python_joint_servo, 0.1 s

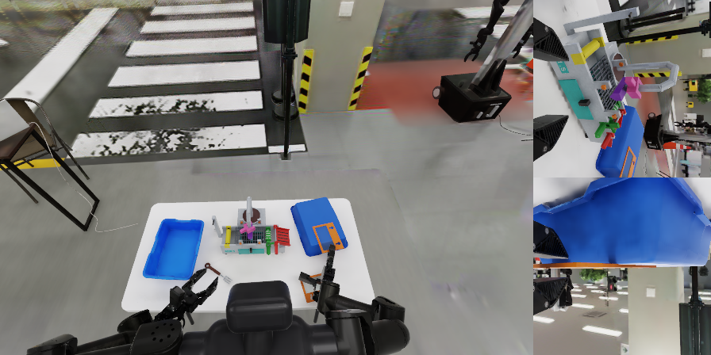R joints -19 -50 69 -101 -10 57 -69, 451 -359 83, 94 -34 0, 0 0 100, 21. L joints -63 100 -125 -134 41 -28 18, 307 203 210, 78 -55 -31, -58 -81 -2, 59. Camera -77 -35 1304, 64 -1 -77, -5 -100 -2
right.servo_j([-0.327, -0.868, 1.211, -1.766, -0.167, 0.991, -1.201])
right.gripper.move(0.021)
left.servo_j([-1.095, 1.739, -2.176, -2.332, 0.712, -0.490, 0.313])
left.gripper.move(0.059)

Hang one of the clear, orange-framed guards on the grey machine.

right.servo_j([-0.327, -0.868, 1.211, -1.767, -0.167, 0.991, -1.198])
right.gripper.move(0.000)
